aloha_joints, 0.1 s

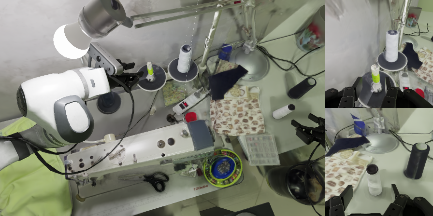R joints 14 -58 -95 -167 -22 174 -69, 334 -595 118, 82 7 -56, 9 -100 0, 70. L joints -128 -43 98 -128 -5 180 57, 616 -38 244, 39 -76 -52, -88 -47 0, 43. Camera 226 -30 831, 37 -9 -93, -25 -97 0
[-2.232, -0.749, 1.710, -2.233, -0.096, 3.138, 1.000, 0.49, 0.247, -1.006, -1.654, -2.919, -0.388, 3.037, -1.200, 0.79]

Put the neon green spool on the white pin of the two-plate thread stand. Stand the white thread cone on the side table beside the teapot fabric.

done
